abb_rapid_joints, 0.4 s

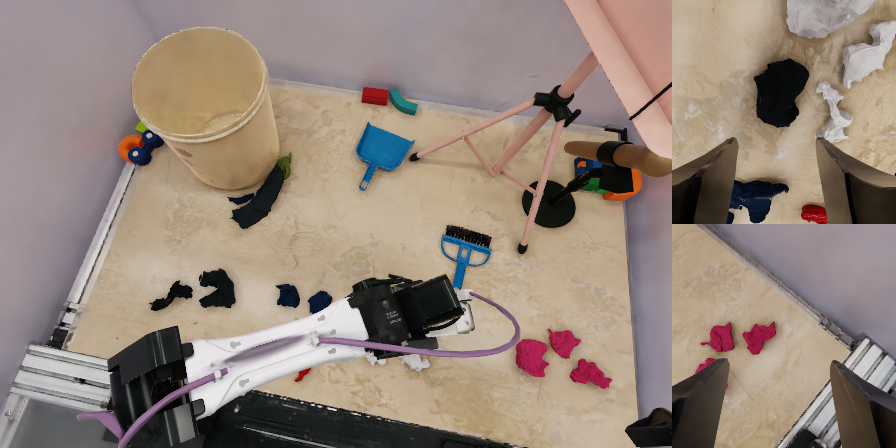R joints -55 25 48 -51 -5 -2, 117 -437 242, 58 -68 -46, -76 -65 0, 73. L joints -61 116 92 -47 2 10, 211 -72 70, 11 -31 -95, -94 -33 0, 56. Camera 147 10 755, 32 6 -94, 19 -98 0
T_ROB_R: MoveAbsJ [-54.8,25.0,48.4,-51.5,-5.2,-1.6], vmax, fine, tool0;
T_ROB_R: g_MoveTo 72.8;
T_ROB_L: MoveAbsJ [-60.6,116.1,92.1,-47.3,1.6,10.1], vmax, fine, tool0;
T_ROB_L: g_MoveTo 56.1;

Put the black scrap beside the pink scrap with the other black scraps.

T_ROB_R: g_MoveTo 73.5;
T_ROB_L: MoveAbsJ [-60.6,116.8,92.1,-47.5,1.6,10.1], vmax, fine, tool0;
T_ROB_L: g_MoveTo 55.8;
